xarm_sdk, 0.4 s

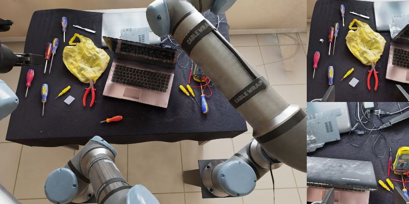R 556 -113 351, 13 4 -99, -16 -98 -6, 88. L 373 366 414, 47 0 -89, -1 -100 -1, 88. Camera 23 -15 953, 35 -1 -94, -4 -100 0
right.set_servo_cartesian([556.1, -112.6, 351.0, -176.5, -6.8, -9.9])
right.set_gripper_position(850)
left.set_servo_cartesian([372.8, 366.3, 414.0, -179.5, -27.7, -1.1])
left.set_gripper_position(850)

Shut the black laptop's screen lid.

right.set_servo_cartesian([591.8, 0.4, 271.5, -180.0, 0.2, -14.5])
